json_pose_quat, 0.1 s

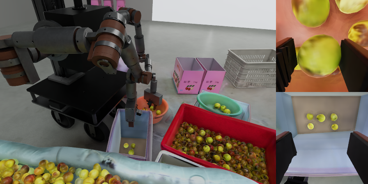R 427 -134 308, 0 0 -100, 35 -94 0, 57. L 396 278 83, 0 0 -100, -97 26 0, 40. Base. Camera 742 -724 952, -35 75 -56, 90 43 0
{"right": {"position": [0.427, -0.134, 0.308], "rotation": [0.000, 0.984, 0.177, -0.001], "gripper": 0.057}, "left": {"position": [0.396, 0.278, 0.083], "rotation": [0.000, -0.609, 0.793, -0.002], "gripper": 0.040}, "base": [0.000, 0.000, 0.000]}

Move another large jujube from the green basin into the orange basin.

{"right": {"gripper": 0.056}, "left": {"position": [0.396, 0.278, 0.075], "rotation": [0.000, -0.609, 0.793, -0.003], "gripper": 0.034}}
